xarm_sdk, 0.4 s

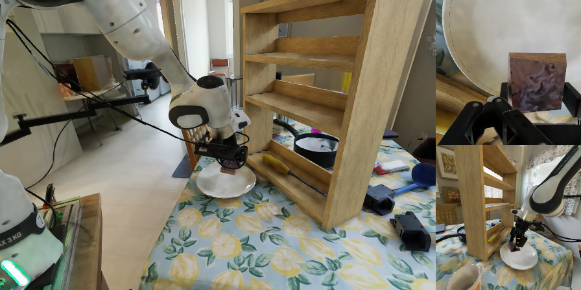R 605 104 71, 27 23 -93, -66 75 -1, 59. Camera 297 -529 490, 34 83 -43, 91 -40 -5
arm.set_servo_cartesian([605.1, 104.2, 70.9, -179.6, 20.9, -138.5])
arm.set_gripper_position(604)

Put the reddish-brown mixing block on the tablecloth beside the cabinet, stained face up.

arm.set_servo_cartesian([600.4, 104.5, 74.6, -180.5, 20.2, -138.8])
arm.set_gripper_position(191)
